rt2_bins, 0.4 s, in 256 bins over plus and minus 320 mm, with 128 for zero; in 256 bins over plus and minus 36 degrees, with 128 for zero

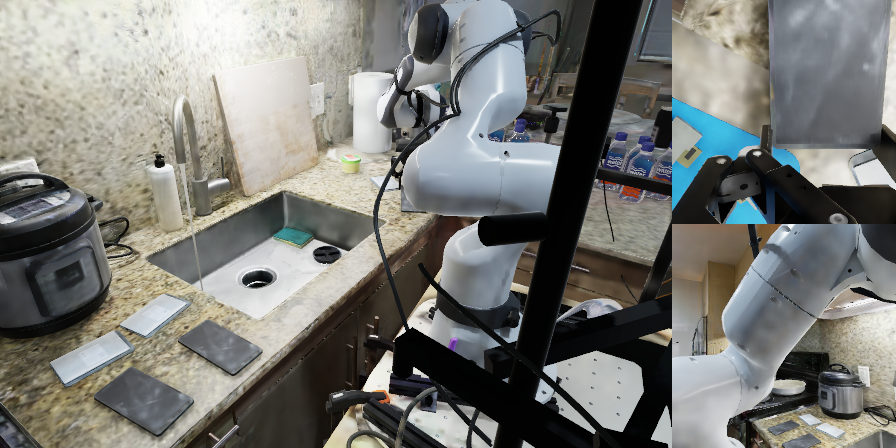R 319 -616 18, -2 1 -100, 93 37 -2, 75. Camera -89 639 577, 42 -78 -47, -88 -48 0

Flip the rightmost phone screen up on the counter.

0 128 127 124 129 128 129 80
